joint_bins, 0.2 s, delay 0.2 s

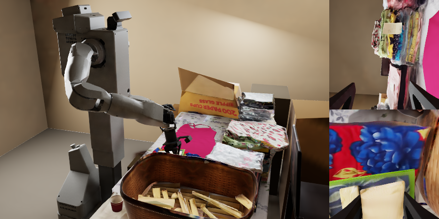R joints -65 -59 93 98 -124 -35 -55, 582 -292 181, 27 -10 -96, 2 -99 10, 48. L joints -36 9 -1 -118 -80 -19 -6, 408 171 222, 93 -38 -2, -6 -9 -99, 68. Camera 1041 -1637 961, -34 88 -34, 93 36 0

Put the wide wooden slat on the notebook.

128 128 128 128 128 128 128 104 128 128 128 128 128 128 128 193
